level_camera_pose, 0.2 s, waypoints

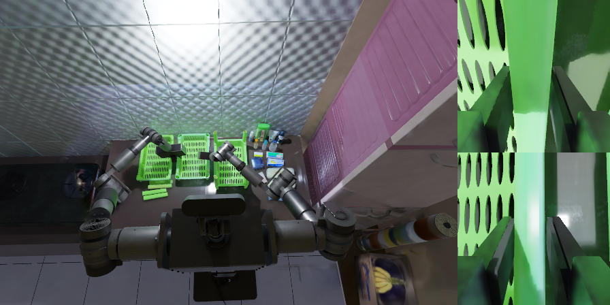R -124 1366 689, -23 86 46, 97 25 3, 16. L -306 1374 685, 18 97 15, -98 18 -4, 16. Camera 1419, 0 89 46, 100 0 0
R469841422477586546597525503016 L423844421518597515402518496016

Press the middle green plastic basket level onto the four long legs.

R469814418476585546597526503000 L424816417517597514402518496000
